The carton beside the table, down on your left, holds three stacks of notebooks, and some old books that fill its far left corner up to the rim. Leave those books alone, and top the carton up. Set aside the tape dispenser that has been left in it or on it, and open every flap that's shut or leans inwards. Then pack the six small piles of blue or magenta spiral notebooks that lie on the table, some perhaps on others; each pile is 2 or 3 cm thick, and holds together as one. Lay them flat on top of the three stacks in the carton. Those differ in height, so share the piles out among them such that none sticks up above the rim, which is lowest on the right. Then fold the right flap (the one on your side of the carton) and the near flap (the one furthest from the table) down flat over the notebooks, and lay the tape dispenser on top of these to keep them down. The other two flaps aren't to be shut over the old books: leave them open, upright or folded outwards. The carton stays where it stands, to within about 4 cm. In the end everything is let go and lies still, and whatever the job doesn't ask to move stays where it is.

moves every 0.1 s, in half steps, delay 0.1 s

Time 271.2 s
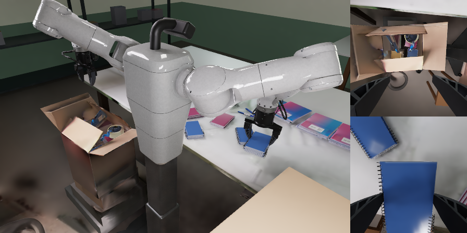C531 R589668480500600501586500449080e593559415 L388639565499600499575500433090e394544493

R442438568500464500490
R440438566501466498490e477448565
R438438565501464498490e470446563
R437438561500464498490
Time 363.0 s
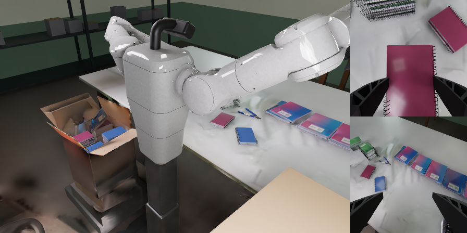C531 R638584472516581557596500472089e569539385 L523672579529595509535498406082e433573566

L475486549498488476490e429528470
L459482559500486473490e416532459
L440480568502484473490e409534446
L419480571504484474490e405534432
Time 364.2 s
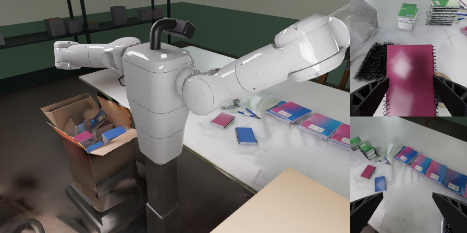C531 R638584472516581557596500472089e569539385 L461662605555578531552498415082e388587519

L332506452501488514490e484494393
L351506446497490515490e491492405
L379504449497492515490e499492426
L412502460497494511490e501492444
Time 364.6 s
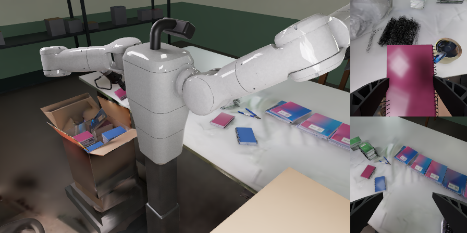C531 R638584472516581557596500472089e569539385 L430663595544583535557504418082e384586499

L446502474498496507490e501494469
L477500489e501496485
L493502496
hold
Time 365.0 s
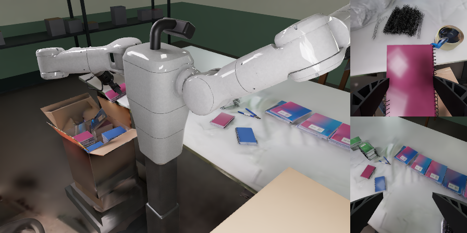C531 R638584472516581557596500472089e569539385 L421663591540585535558506419082e385585492

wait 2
L475520492499496502490e501506494
L419572470494488510490e505524478
L357638430487478515490e510548458
L340686376478474518490e518564446
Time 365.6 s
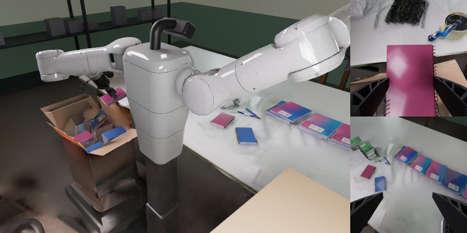C531 R638584472516581557596500472089e569539385 L409673587533588535562508422082e385588489

L367704333471478515490e524570447
L416680331472486511490e526562455
L462618378481494505490e520542472
L492548449492498500490e510520489
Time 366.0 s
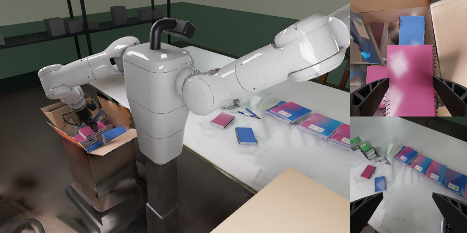C531 R638584472516581557596500472089e569539385 L385709557520596521570502428082e389600480

L500510492
hold
hold
hold
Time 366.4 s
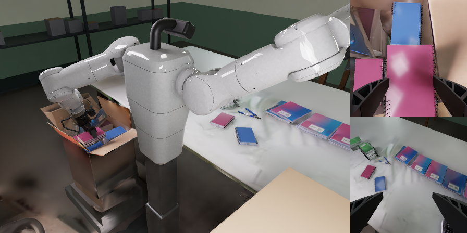C531 R638584472516581557596500472089e569539385 L385713553520596519570500429082e390602479

L500512498
L500524500
L502532500
L502528501
L502528501
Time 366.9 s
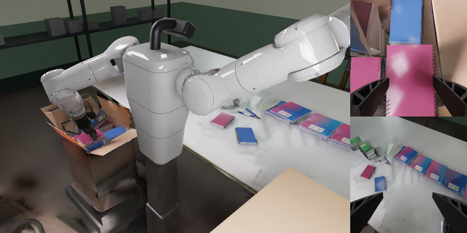C531 R638584472516581557596500472089e569539385 L385717553520596519570500429082e391604480

L500530500
L500530498
L500528498
L500528498
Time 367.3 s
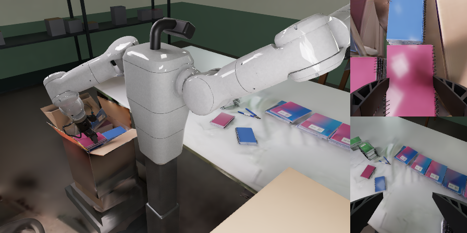C531 R638584472516581557596500472089e569539385 L385723553520596520570500429082e392608482

L500530498
L502530501
L505520503
L503518503
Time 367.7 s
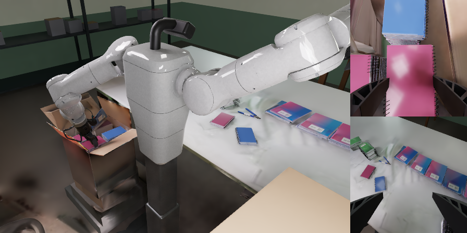C531 R638584472516581557596500472089e569539385 L385728553520596519570500429082e393611484

L500520502
L502518501
L502512501
L500504502500500500514
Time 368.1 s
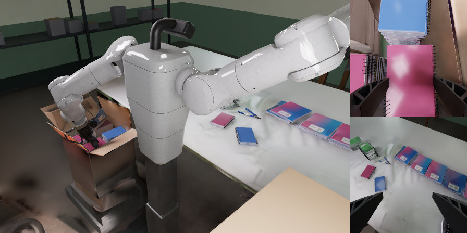C531 R638584472516581557596500472089e569539385 L385731553520596519570500429082e394613486

L500502502500500500509
L500500502500500500508
hold
hold
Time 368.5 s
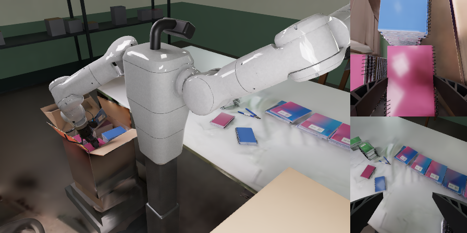C531 R638584472516581557596500472089e569539385 L385732553520596519570500429088e393613486

hold
L500470498
L500440498
L502412501
L507400504
L530402523499498502500
